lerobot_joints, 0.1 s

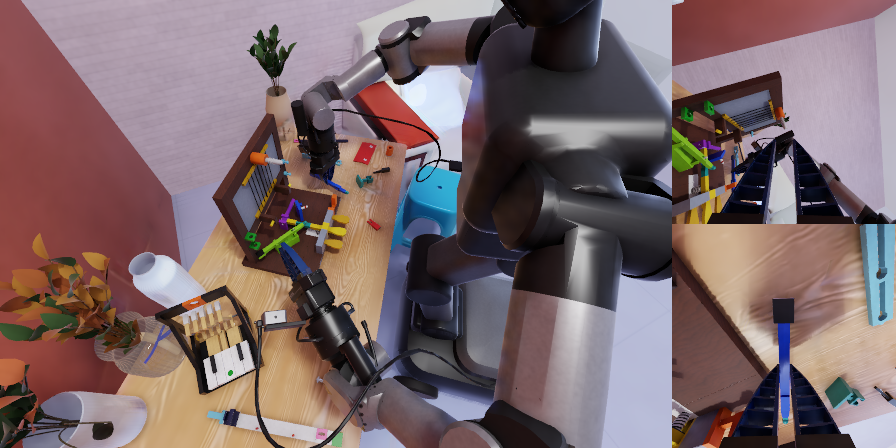R joints -67 -44 76 -63 -85 68 -30, 409 -217 46, -7 1 -100, -45 -89 2, 12. L joints -9 66 -48 -91 38 -59 3, 390 205 282, 69 -67 27, -35 3 94, 21. Camera 220 458 796, 13 -55 -83, -97 -22 -1
{"right_j1.pos": -67.5, "right_j2.pos": -44.4, "right_j3.pos": 76.5, "right_j4.pos": -63.3, "right_j5.pos": -85.2, "right_j6.pos": 68.3, "right_j7.pos": -29.9, "right_grip.pos": 11, "left_j1.pos": -8.5, "left_j2.pos": 66.2, "left_j3.pos": -48.5, "left_j4.pos": -91.3, "left_j5.pos": 37.8, "left_j6.pos": -58.7, "left_j7.pos": 2.7, "left_grip.pos": 20}

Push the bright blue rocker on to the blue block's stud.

{"right_j1.pos": -66.5, "right_j2.pos": -46.6, "right_j3.pos": 75.7, "right_j4.pos": -72.6, "right_j5.pos": -83.1, "right_j6.pos": 70.3, "right_j7.pos": -19.3, "right_grip.pos": 0, "left_j1.pos": -8.5, "left_j2.pos": 66.2, "left_j3.pos": -48.5, "left_j4.pos": -91.3, "left_j5.pos": 37.8, "left_j6.pos": -58.7, "left_j7.pos": 2.7, "left_grip.pos": 21}
